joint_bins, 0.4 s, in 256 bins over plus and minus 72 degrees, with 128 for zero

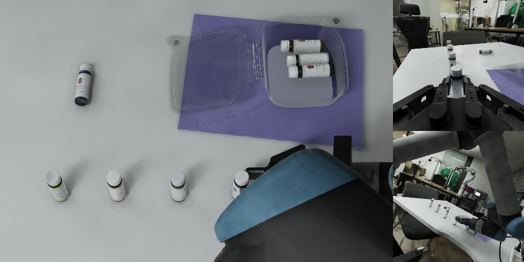R joints -226 -41 88 -71 -40 -162, 568 -121 60, 13 96 -26, 99 -14 0, 22. Camera 150 -34 1007, 48 0 -88, 1 -100 0

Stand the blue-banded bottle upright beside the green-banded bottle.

128 128 128 128 128 128 13
